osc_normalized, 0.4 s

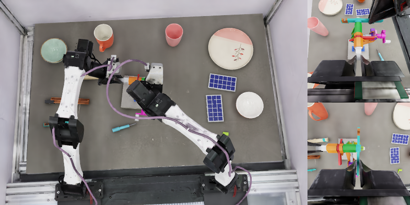R 365 -23 198, 69 -9 -72, -13 -99 0, 8. L 426 107 184, -11 -85 -51, -99 12 1, 13. Camera -14 -11 1441, 26 -1 -97, -5 -100 0

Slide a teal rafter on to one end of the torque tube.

[-0.002, 0.009, -0.001, 0.003, -0.006, 0.005, 0.47, 0.000, -0.006, 0.000, 0.000, 0.000, 0.000, 1.00]
